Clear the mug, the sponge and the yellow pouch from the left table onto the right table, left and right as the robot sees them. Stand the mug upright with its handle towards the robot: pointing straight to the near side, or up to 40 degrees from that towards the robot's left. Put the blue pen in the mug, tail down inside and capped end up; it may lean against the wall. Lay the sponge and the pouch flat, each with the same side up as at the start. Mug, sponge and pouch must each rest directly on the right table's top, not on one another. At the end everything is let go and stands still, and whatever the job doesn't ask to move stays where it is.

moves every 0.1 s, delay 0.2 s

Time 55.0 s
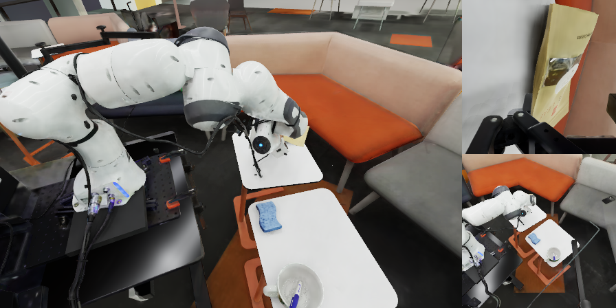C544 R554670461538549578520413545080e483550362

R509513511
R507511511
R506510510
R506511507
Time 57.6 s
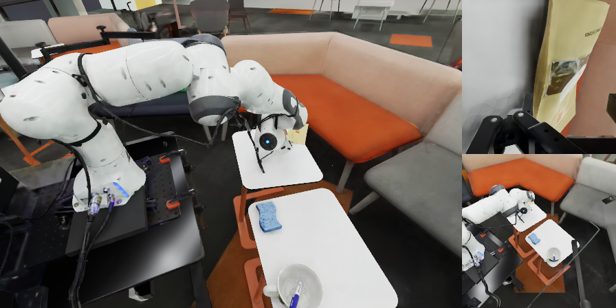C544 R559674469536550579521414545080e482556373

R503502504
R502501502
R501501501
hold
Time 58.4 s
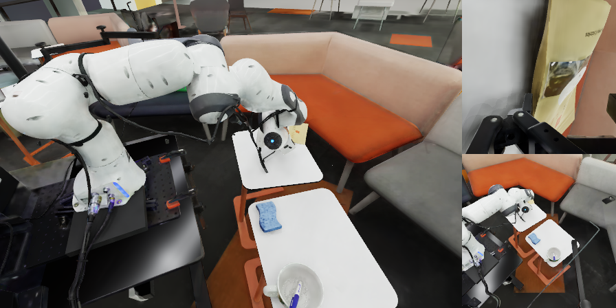C544 R560675471533550580519414547080e481556376

hold
hold
R500500500500500500460
R500500500500500500460
R500500500500500500460
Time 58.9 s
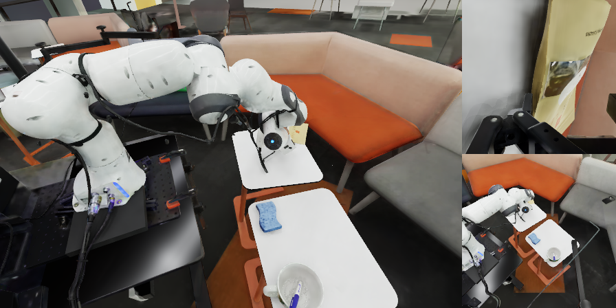C544 R560675471533550580519414546079e481557376

R500499500500500500460
R500499500500500500460
R500499500500500500460
R500499500500500500462
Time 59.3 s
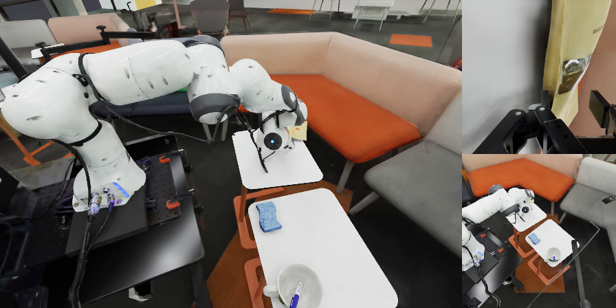C544 R560675471533550580519414546043e481557376

R500499500500500500473
R500500500500500500482
R500500500500500500488
R500500500500500500488
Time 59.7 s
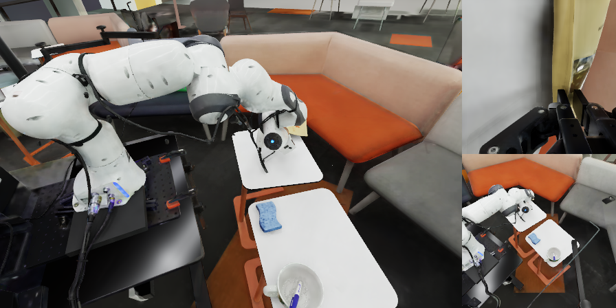C544 R560675471533550580519414546013e481556376

R500500500500500500488
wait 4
R500493500
R500486500
R500473496
R499461492
R497460477500504500490
R494464462499508501490
R490475446499511501490
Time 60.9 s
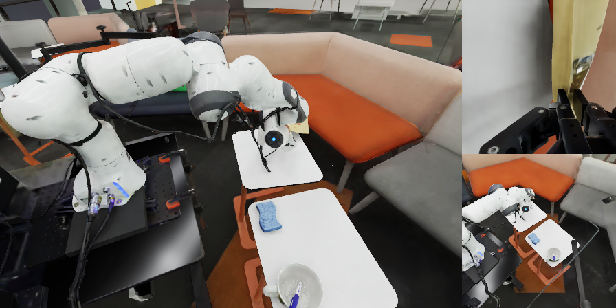C544 R562670471533549580519413546013e481554374

R487484437499511501490
R485489431499512501490e499462453
R484490430499512500490e496461456
R484488429499513499493
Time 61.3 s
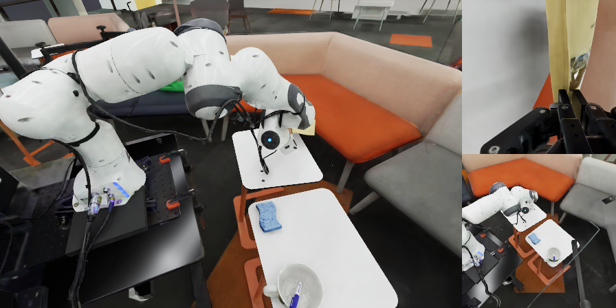C544 R563665457542550576525413543009e482546365

R484487426499513499493
R485486423499514499493
R485486421499514499493
R485486419499515499493e485459467
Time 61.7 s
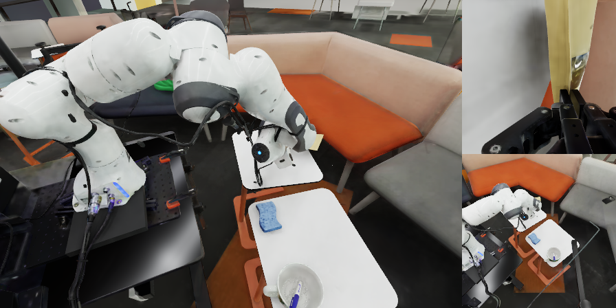C544 R561666435552550569532413539008e481539353

R485487419499516499493e484460471
R485487420499516499493
R485486421499516499493
R486486421499516499493
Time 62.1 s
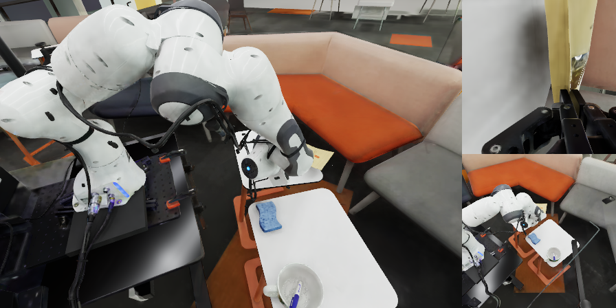C544 R560666410563550559538413533007e478532342

R486486420498517499493e482469477
R487487419498517499494e482471479
R487488420498517499494
R487488422499517500494
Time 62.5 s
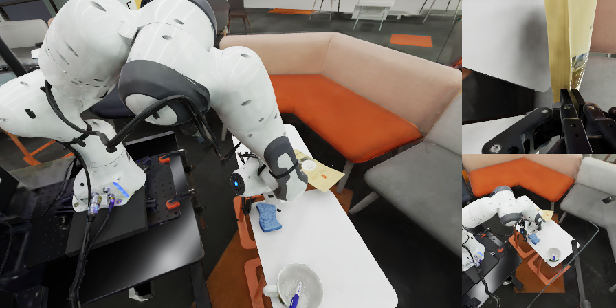C544 R559665386572550548543413526007e474527334

R487488421499518500494
R488489421500518500495
R488489421500518500495e484481485
R489494426501518500495e488487488
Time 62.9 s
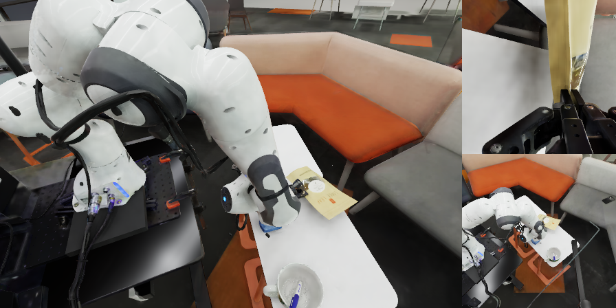C544 R557665361579550534546414520006e470523327

R489499431501518500495
R491507452501513500495
R492515468500509500495
R494520484501506500495
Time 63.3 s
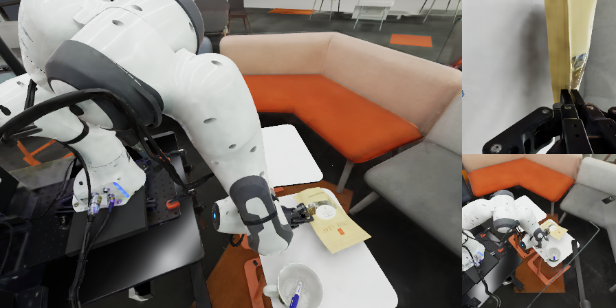C544 R555665337584550520548413512006e467522322

R497523493501504500495
R499521498501503500495
R500518499
R500513499
